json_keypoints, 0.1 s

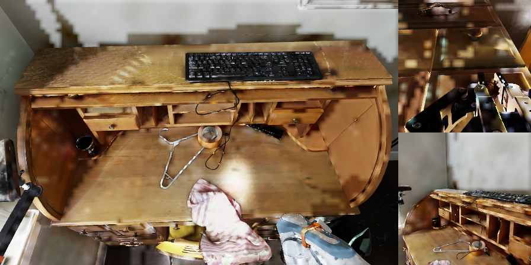R 419 -364 58, 40 8 -91, -7 100 6, 18. Camera 221 21 1082, 57 1 -82, 3 -100 0
{"arm": {"points": [371.2, -373.7, 167.4, 420.3, -382.5, 56.6, 417.7, -344.8, 58.9]}}

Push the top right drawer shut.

{"arm": {"points": [338.6, -374.5, 192.6, 386.3, -404.6, 79.8, 381.0, -327.2, 83.7]}}
